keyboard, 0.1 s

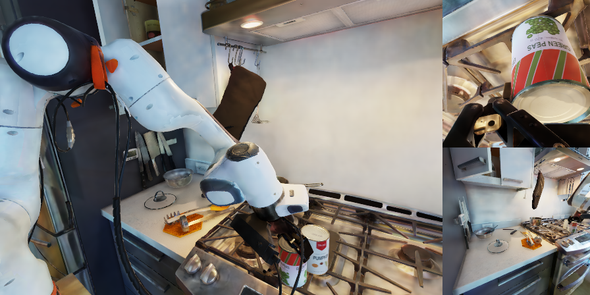R 163 431 499, 39 90 19, -44 0 90, 76. Camera 562, -2 25 97, 100 8 0

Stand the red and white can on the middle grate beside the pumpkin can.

> a2 z12
